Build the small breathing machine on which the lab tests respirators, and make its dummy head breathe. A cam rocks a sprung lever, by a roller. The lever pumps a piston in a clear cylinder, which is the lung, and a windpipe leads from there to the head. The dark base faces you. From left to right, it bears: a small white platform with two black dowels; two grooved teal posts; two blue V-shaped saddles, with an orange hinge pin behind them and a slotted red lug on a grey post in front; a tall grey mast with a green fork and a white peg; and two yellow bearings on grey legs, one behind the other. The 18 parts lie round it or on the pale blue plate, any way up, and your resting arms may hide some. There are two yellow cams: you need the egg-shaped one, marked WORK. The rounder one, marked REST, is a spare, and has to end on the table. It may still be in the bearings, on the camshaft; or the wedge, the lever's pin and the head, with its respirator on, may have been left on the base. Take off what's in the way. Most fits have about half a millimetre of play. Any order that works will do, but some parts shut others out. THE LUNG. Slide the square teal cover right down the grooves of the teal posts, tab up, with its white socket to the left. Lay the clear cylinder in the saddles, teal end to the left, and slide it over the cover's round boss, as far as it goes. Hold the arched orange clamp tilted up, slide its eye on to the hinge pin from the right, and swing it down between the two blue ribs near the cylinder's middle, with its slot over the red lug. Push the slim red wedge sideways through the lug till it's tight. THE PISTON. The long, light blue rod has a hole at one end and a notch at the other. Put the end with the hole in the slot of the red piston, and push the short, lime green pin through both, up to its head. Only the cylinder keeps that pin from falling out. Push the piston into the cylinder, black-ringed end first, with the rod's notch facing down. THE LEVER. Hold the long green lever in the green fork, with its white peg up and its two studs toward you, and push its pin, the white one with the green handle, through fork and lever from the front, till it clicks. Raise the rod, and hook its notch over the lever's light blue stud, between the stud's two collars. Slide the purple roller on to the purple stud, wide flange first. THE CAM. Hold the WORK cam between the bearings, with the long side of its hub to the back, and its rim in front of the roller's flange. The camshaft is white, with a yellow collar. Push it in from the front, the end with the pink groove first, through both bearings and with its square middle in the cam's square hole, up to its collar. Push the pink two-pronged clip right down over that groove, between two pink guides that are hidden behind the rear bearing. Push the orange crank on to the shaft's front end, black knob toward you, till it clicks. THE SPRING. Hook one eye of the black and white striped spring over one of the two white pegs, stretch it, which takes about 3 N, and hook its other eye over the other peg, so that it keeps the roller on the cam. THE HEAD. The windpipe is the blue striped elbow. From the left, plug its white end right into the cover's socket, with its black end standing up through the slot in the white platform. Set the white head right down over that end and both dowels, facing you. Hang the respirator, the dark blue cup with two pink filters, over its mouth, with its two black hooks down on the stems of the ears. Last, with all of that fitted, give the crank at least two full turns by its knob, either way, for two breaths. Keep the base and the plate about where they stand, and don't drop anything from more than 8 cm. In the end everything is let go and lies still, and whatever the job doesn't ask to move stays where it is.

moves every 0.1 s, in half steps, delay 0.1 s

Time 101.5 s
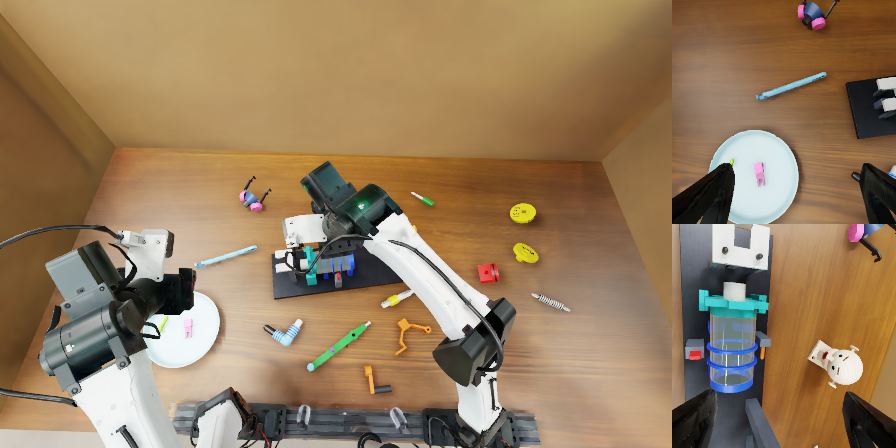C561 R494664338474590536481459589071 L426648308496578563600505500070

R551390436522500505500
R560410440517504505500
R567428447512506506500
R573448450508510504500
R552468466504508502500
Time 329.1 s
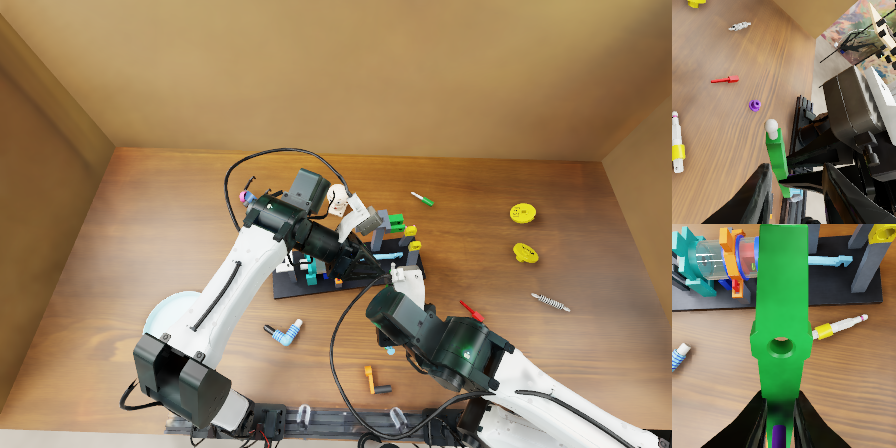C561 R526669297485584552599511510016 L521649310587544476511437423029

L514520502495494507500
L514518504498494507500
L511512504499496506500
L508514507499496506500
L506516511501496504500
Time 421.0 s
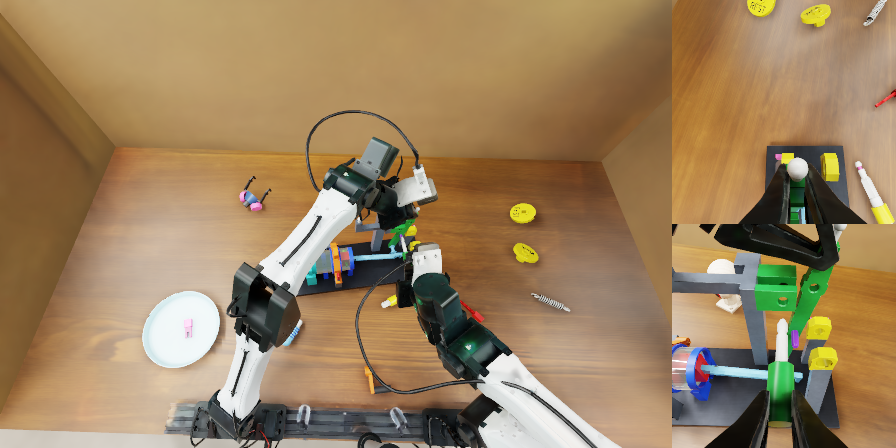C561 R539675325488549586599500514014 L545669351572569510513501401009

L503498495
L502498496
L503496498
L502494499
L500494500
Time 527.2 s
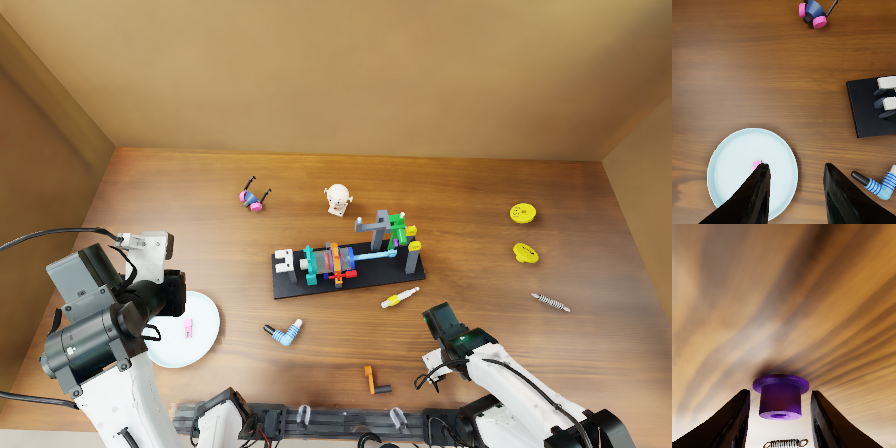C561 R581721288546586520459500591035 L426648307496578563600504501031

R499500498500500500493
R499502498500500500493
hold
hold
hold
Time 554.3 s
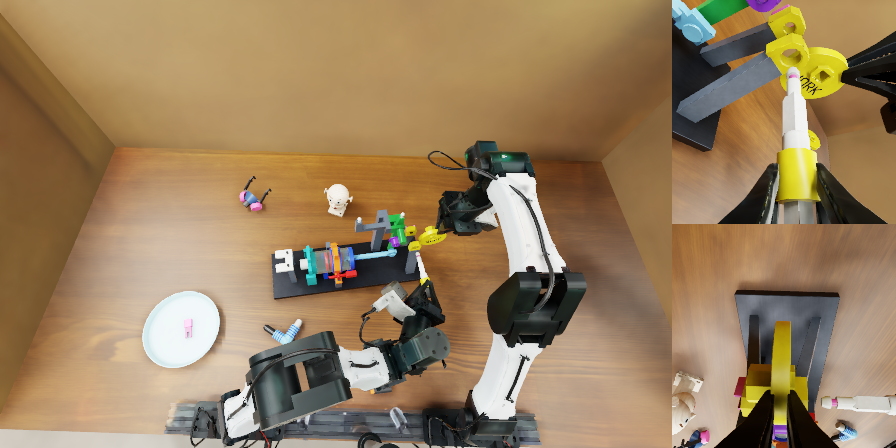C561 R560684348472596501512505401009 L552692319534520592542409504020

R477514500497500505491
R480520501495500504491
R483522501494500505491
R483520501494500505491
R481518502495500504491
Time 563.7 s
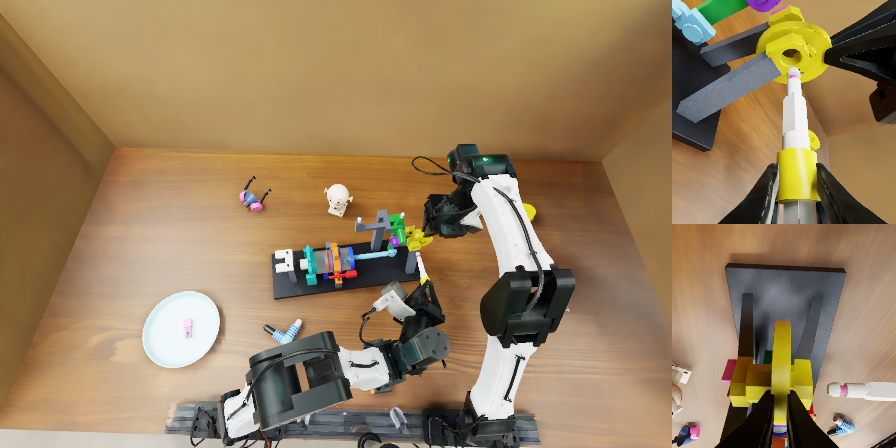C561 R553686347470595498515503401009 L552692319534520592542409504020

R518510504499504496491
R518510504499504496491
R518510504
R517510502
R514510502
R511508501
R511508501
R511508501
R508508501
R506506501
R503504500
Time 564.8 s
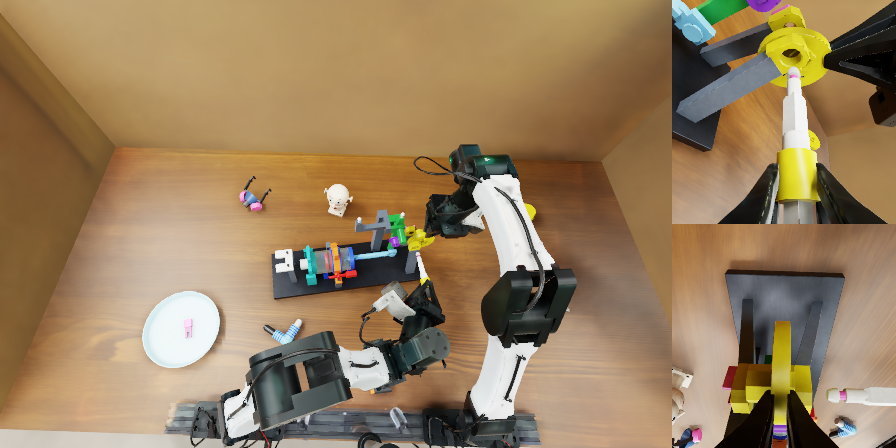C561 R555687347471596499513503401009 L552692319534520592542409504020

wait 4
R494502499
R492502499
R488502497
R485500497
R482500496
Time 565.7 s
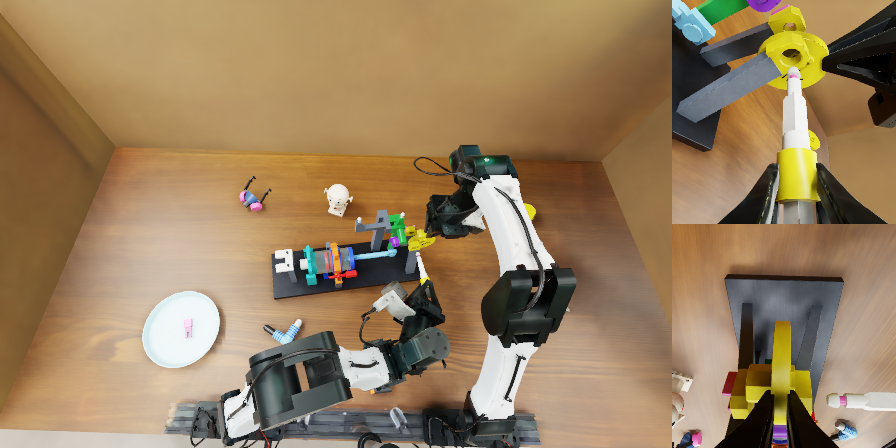C561 R555687347472596499513502401009 L552692319534520592542409504020

R479498496
R476498496
R473496496
R471494495
R468494495
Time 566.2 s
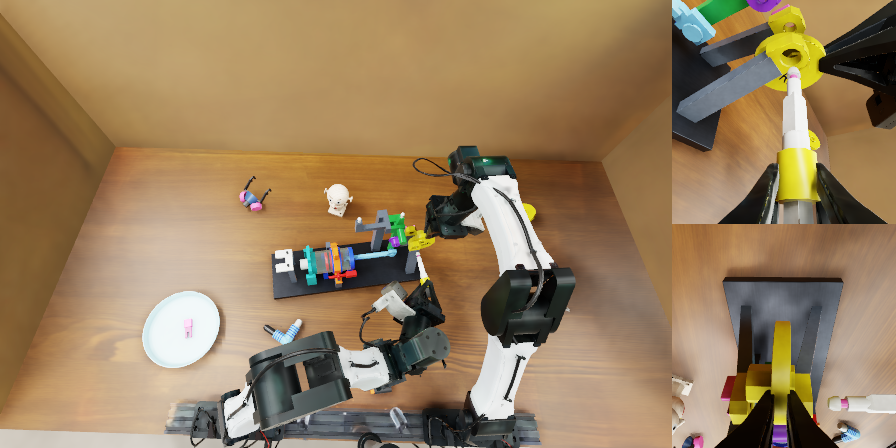C561 R555688347473596498511501401009 L552692319534520592542409504020

R468492495
R471492495
R473490496501496504491
R473490496501496504491
R473490496501496504491
R473490496501496504491
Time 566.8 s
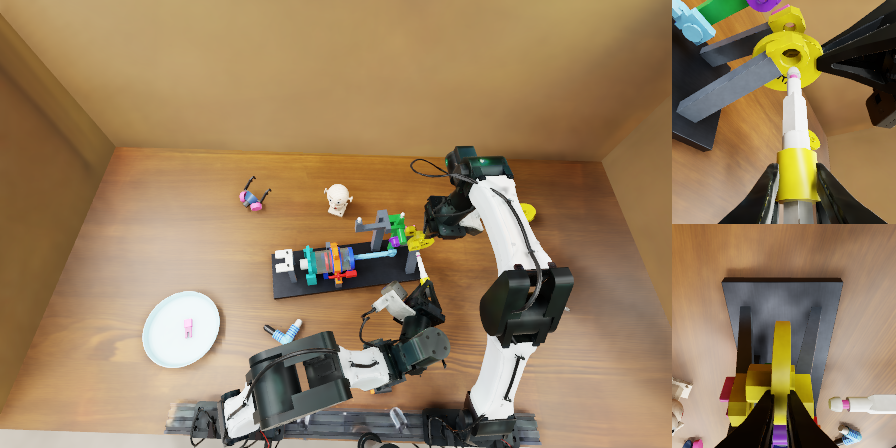C561 R554688347474597498511501401009 L552692319534520592542409504020

R476490496501496504491
R483490498502496506491
R492492499
R496492498
R497492500
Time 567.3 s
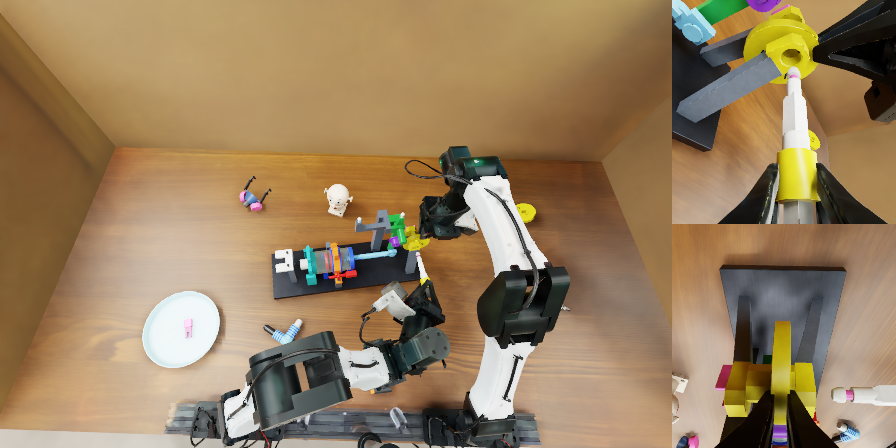C561 R551688347473596498513501401009 L552692319534520592542409504020

R497492500
R497492500
R500494500
R503494500
R503494500
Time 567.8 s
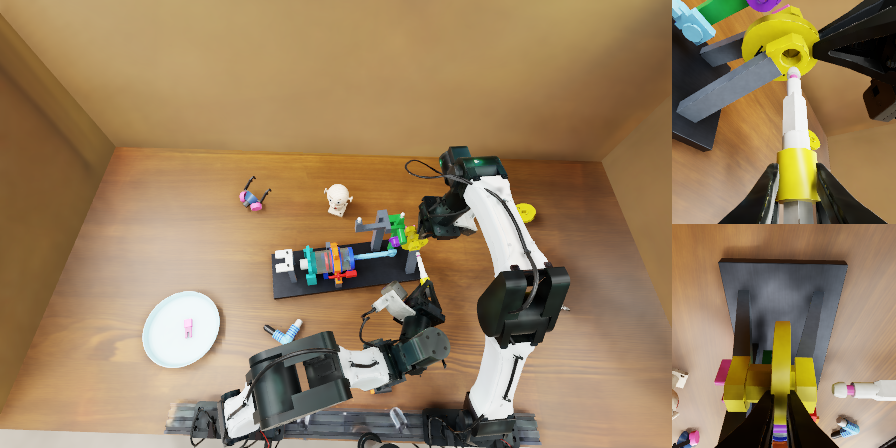C561 R550688347471596498513501401009 L552692319534520592542409504020

R504494499
R504494499
R504496499
R504496499
R504496499
R504496499
R504498499
R506502501
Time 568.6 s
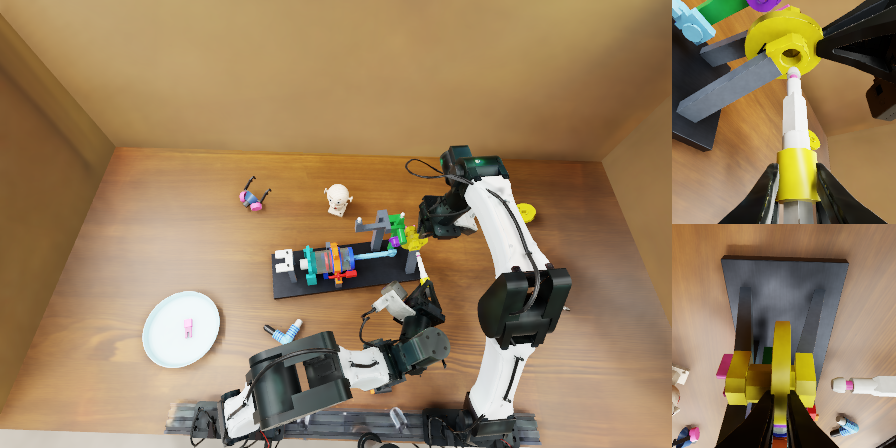C561 R550687347471596499513503401009 L552692319534520592542409504020

R503504500
R503504500
R503504500 L499500506
R503504500 L497500510
R500504500 L498500514
L496500518
R500504500 L499500518
R500504500 L501500517
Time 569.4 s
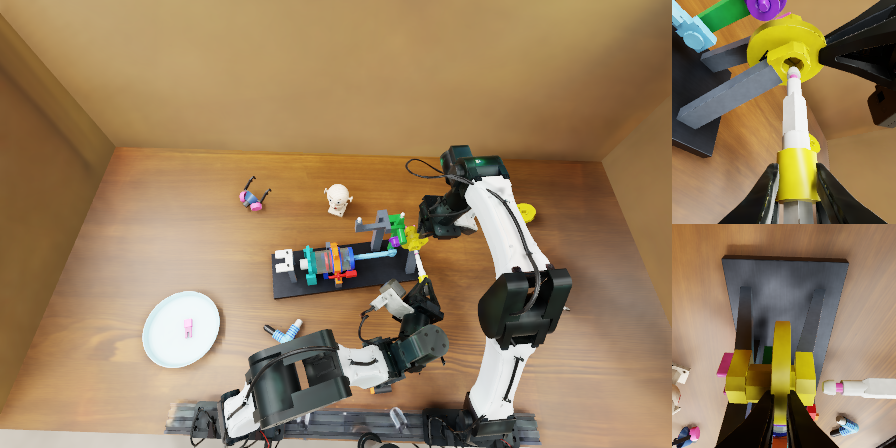C561 R550687347471596499513503401009 L551692321532520593542409505020

R499504498 L502502516
R499504498 L504500518
R499504498 L504500518
L504500518
L506498513
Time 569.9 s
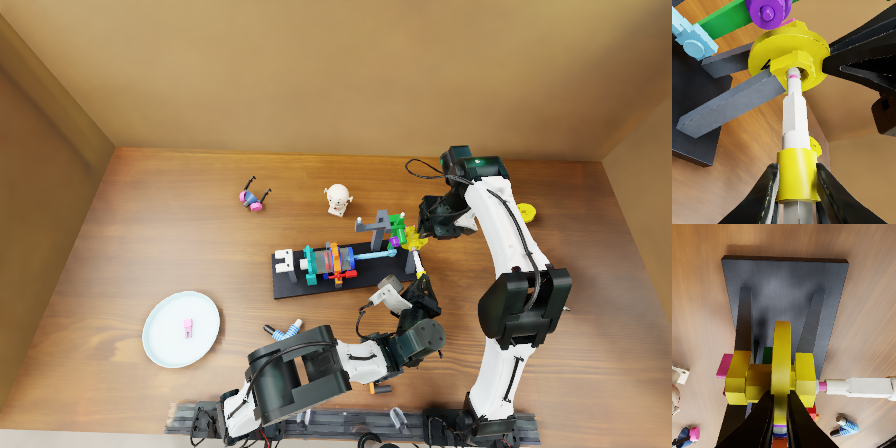C561 R550687347471596499513503401009 L550693323533520592542409505020

L504498512
L505498509
L505498506
L505498506
L505498506
L504496505
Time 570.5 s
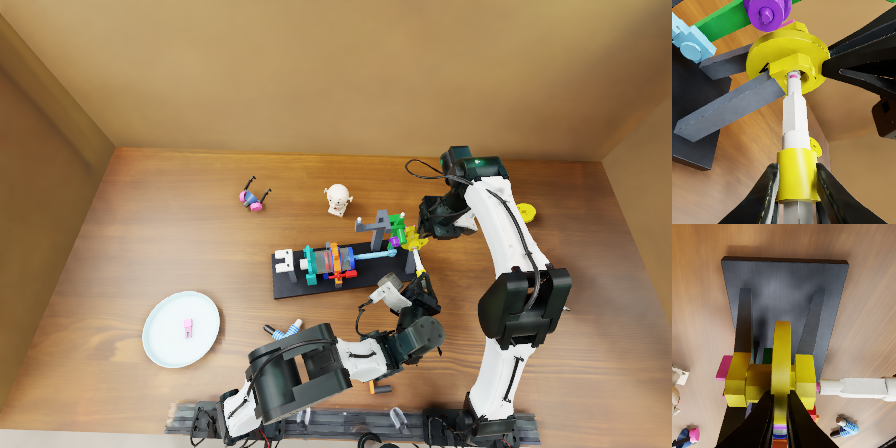C561 R550687347471596499513502401009 L550693324533520592542409505020

L502498503
hold
hold
hold
hold
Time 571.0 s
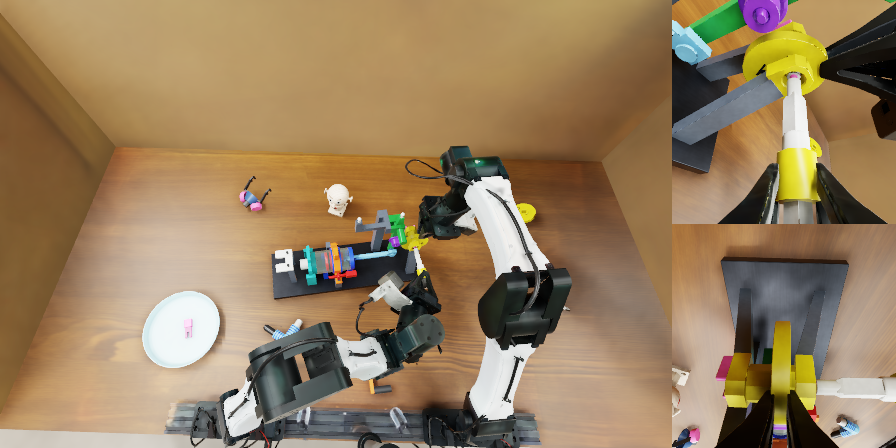C561 R550687347471596499513502401009 L550692325533520592542410504020

hold
R496498498
R496498498
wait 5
L500500503
L501500504
L501498507
L501500507
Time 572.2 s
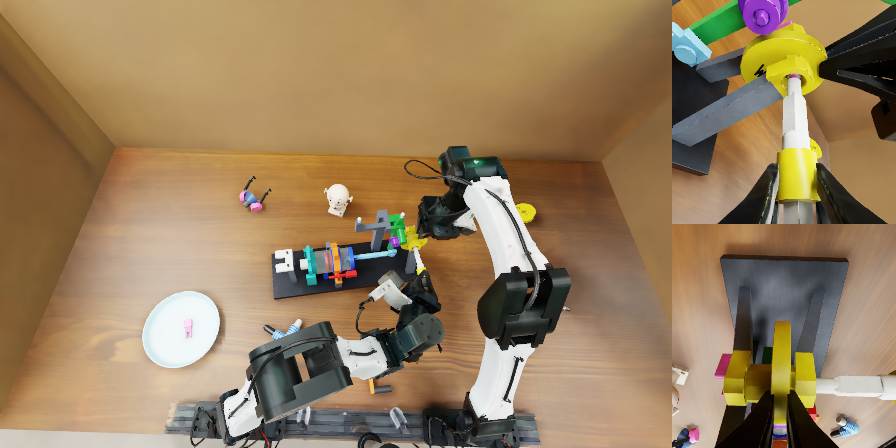C561 R550687347471596498513502401009 L550692325533520592542409504020

L501500507
L501502507
L501500504
hold
hold
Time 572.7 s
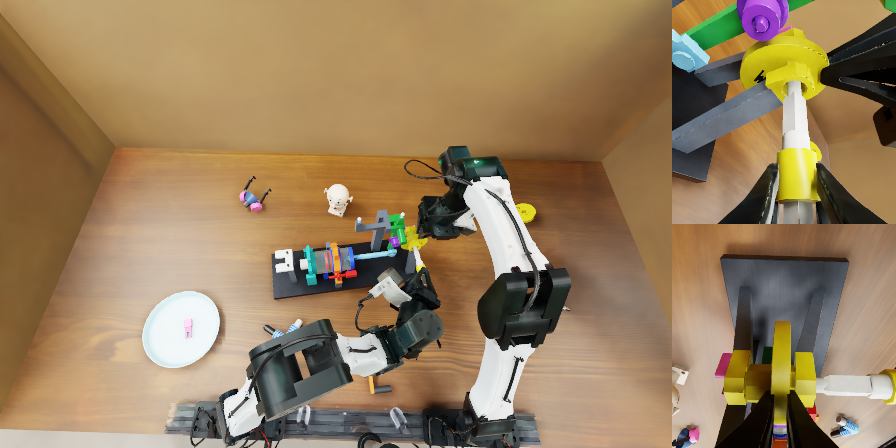C561 R550687347471596498513502401009 L550692327533520592542409504020

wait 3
L500500503
L499500506
L499500511
L499500511
L499502511
L500502510
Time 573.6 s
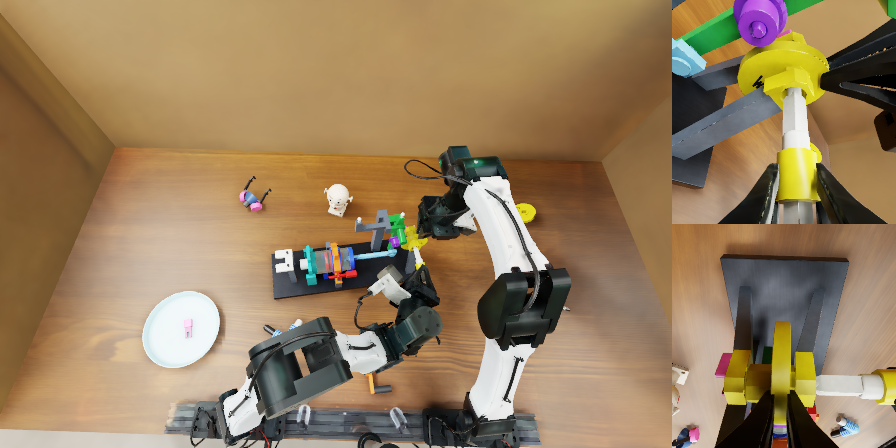C561 R550687347471596499513502401009 L550692329533520592542409504020

L500502510
L499502511
L499502511
L499500511
L501502507
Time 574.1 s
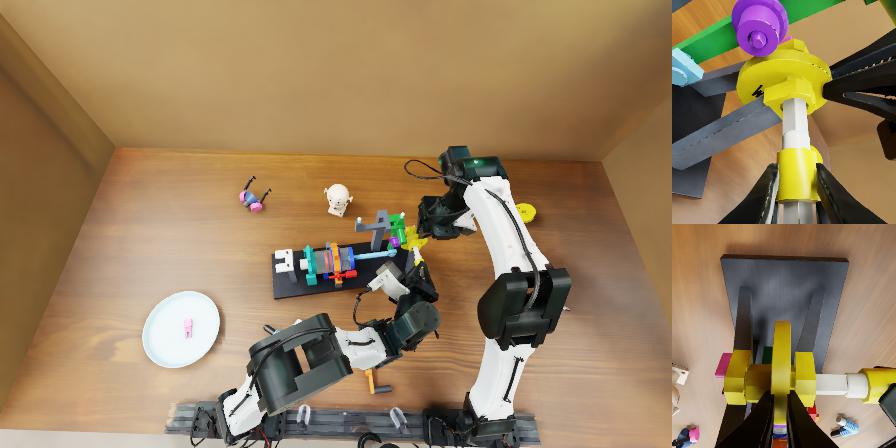C561 R550687347471596499513502401009 L550692331533520592542409504020

hold
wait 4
L500500503
L499500506
L499502508
L497502510
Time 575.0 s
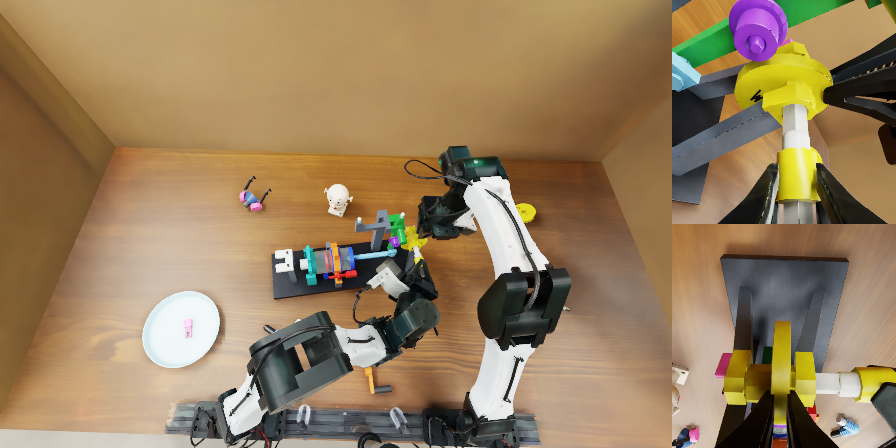C561 R550687347471596499513502401009 L550692332533520592542409504020

L497502510
L497502510
L499502506
hold
hold
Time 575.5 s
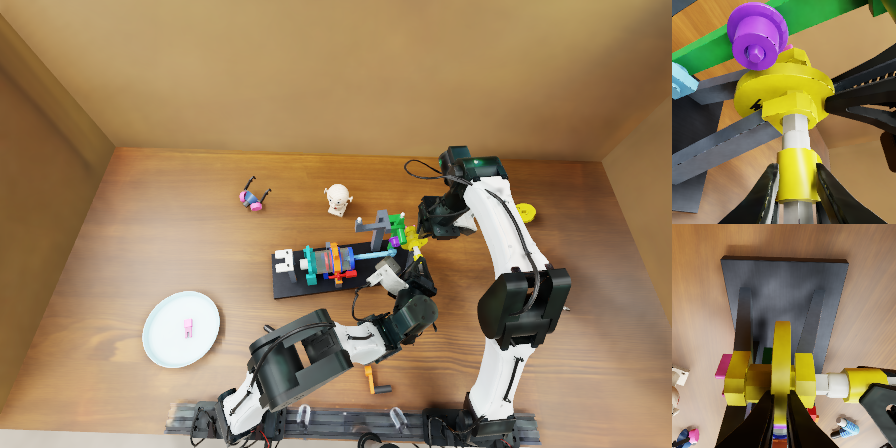C561 R550687347472596499513503401009 L550692334533520592542409504020

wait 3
L499500506
L499502508
L498500514
L498502517
L498502520
L496500524
L497500522
L497500522
L497500522
L497500522
L497500522
L497500522
L497500522
L497500522
L497500522
L497500522
L497500522
L496500524
L497500522
L497500522
L496500524
L498500517498502501490
L499500511
L501500507497504500490
R500500500500500500514 L500500503
R500500500500500500509 L500498497494504499490
R500500500500500500507 L499500498496504501490
L501498494
L501498492
L501498492
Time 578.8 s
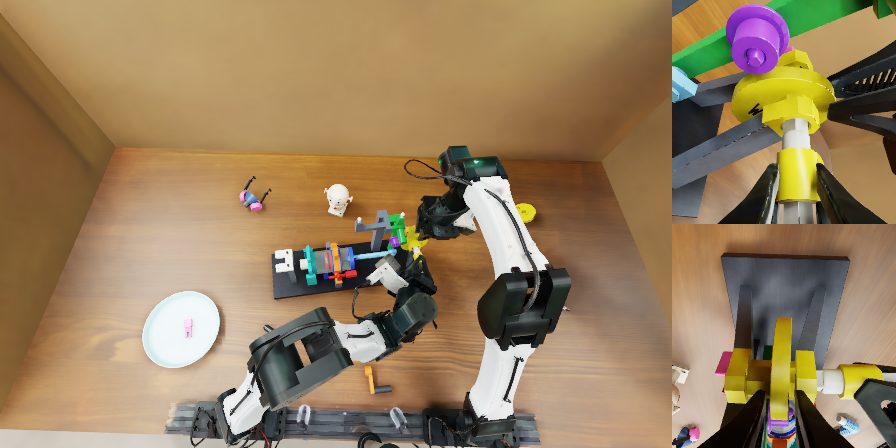C561 R550687347471596499513503401018 L549693334533520592542410505020

L501498492
L499498493
L502498493
L502498493
L501500494
L501500494
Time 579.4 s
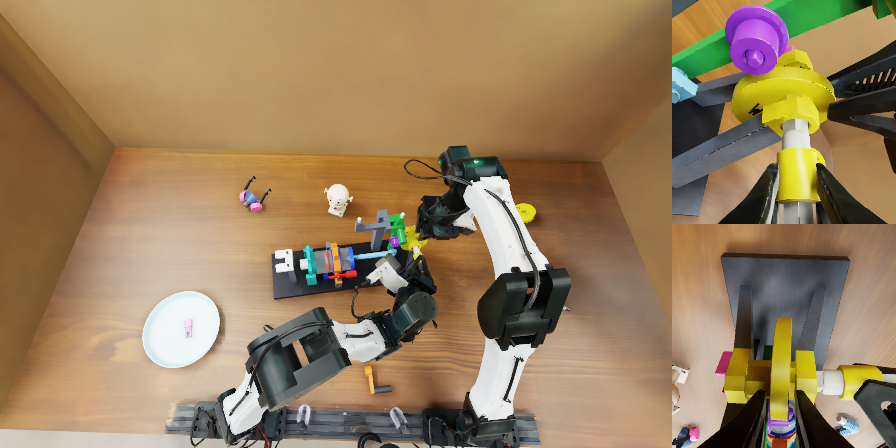C561 R550687347471596499513503401018 L549692334534521592543410505020

L501500494
L501500494
L499500496
hold
hold
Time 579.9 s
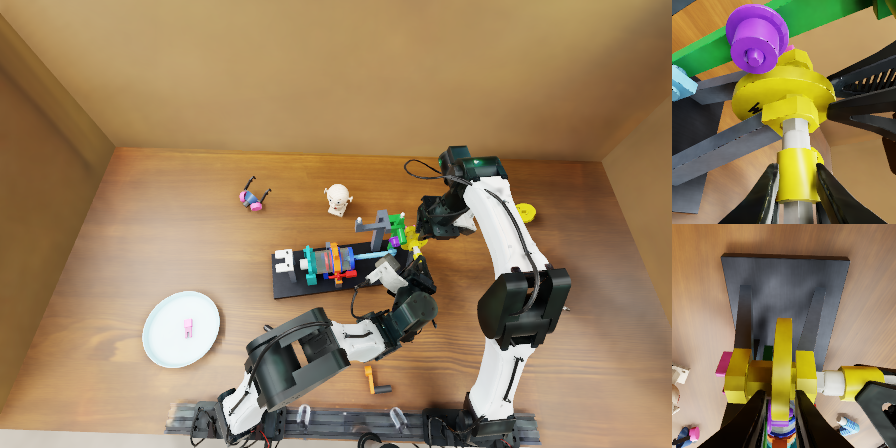C561 R550687347471596499513503401018 L549692334535522591542410506020

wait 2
L498502504
L498502507
L499502508
L499502511
L500500516
L499500518
L500500516
L500500513
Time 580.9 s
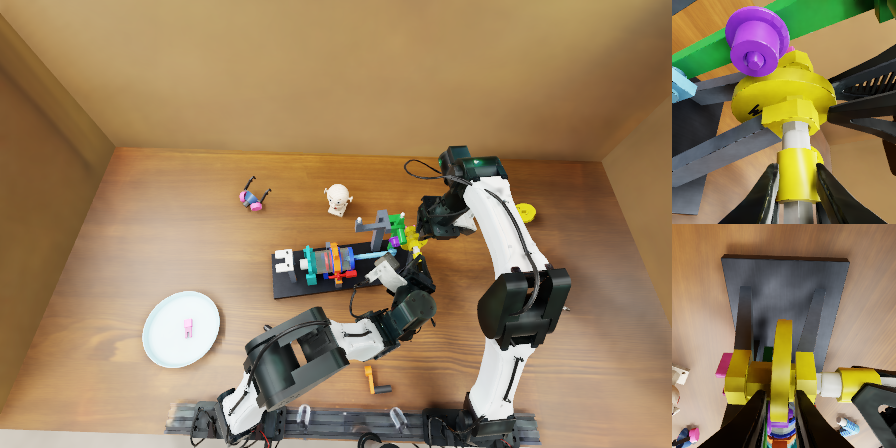C561 R550687347471596499513503401018 L549692335535522591542409506020

L502502512
L502500512
L502502512
L502500512
L502500509
L502500506
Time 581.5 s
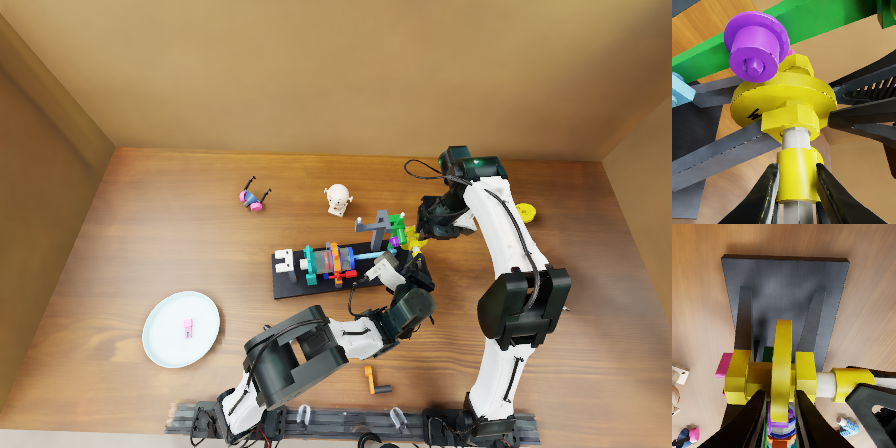C561 R550687347471596499513503401018 L549692336536522591542409506020

L502500503
hold
hold
hold
hold
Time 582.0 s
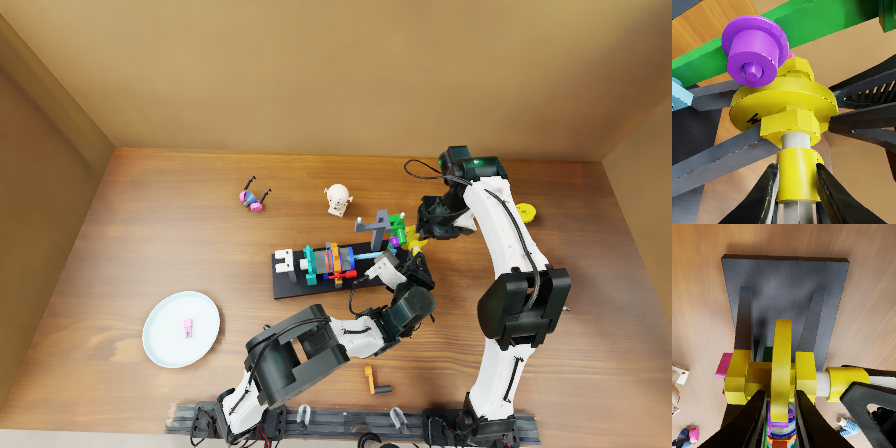C561 R550687347471596499513503401018 L549692336535522591542410506020

hold
L500500503
L499500508
L500500510
L500500513
L500500513
L500500513
L500500510
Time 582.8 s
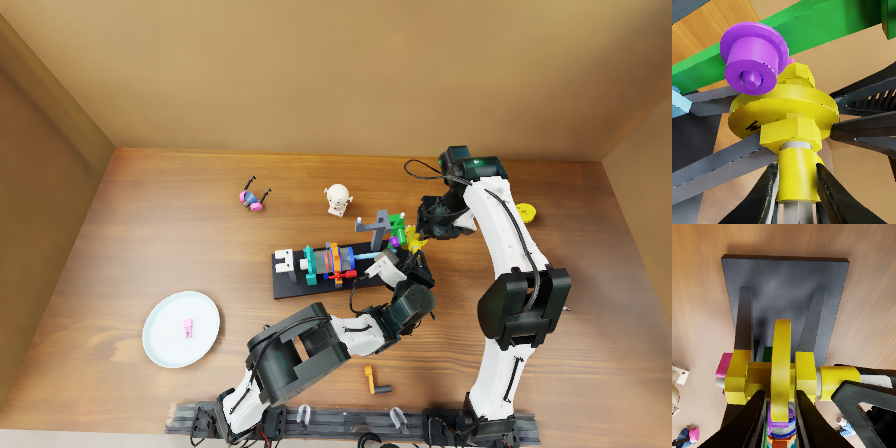C561 R550687347471596499513503401018 L549692338534522592543410505020

L500500510
L501500507
L501500507
L501500507
L501500507
L501500507
L501500504
hold
